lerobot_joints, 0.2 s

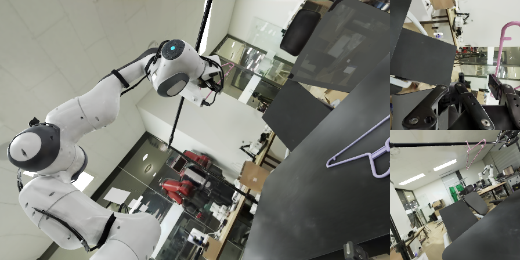R joints -68 4 43 -116 84 121 -20, 667 -106 525, 72 63 -29, 27 12 95, 43. Camera -54 -561 353, 68 71 19, 47 -23 -85
{"j1.pos": -67.8, "j2.pos": 3.6, "j3.pos": 43.0, "j4.pos": -116.2, "j5.pos": 84.1, "j6.pos": 121.0, "j7.pos": -19.6, "grip.pos": 48}

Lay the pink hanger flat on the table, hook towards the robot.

{"j1.pos": -67.6, "j2.pos": 13.5, "j3.pos": 43.4, "j4.pos": -109.4, "j5.pos": 90.3, "j6.pos": 111.3, "j7.pos": -30.5, "grip.pos": 48}
